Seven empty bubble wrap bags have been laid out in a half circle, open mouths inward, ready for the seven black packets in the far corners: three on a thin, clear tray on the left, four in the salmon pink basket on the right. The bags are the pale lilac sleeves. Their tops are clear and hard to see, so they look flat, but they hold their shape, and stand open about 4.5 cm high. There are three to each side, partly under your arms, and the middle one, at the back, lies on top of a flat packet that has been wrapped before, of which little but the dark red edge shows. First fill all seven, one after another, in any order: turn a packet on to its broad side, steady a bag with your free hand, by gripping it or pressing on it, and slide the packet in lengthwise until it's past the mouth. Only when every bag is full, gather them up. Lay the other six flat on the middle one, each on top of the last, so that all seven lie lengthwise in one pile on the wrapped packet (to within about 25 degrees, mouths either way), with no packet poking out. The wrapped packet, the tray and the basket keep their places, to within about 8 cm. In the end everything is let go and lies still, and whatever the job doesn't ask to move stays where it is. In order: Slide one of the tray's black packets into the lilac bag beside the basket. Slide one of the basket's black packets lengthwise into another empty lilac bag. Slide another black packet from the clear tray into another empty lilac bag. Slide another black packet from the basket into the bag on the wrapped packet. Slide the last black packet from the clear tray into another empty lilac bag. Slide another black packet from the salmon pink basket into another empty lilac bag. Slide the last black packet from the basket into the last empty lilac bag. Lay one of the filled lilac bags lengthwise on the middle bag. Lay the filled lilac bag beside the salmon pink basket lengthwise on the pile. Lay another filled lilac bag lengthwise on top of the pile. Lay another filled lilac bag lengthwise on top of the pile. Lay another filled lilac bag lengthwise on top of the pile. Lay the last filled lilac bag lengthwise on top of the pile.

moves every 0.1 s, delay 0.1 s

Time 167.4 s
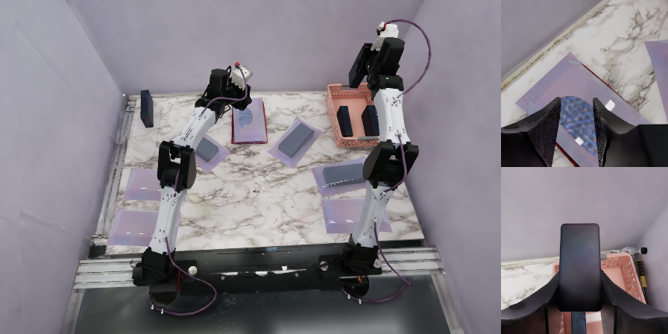C561 R605671454507528596600499493034 L501705444564537567572500431034

R472492479503493499490
R468483482507492498490
R465486482507490498490
R461500474503489498490
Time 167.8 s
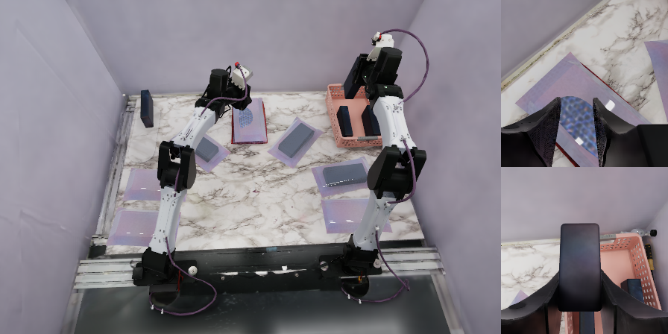C561 R600672444502531595600500498034 L501705444564537567572500431034

R469501482502491498490
R469500482503491497490
R468500481503491497490
R464506474501489497490
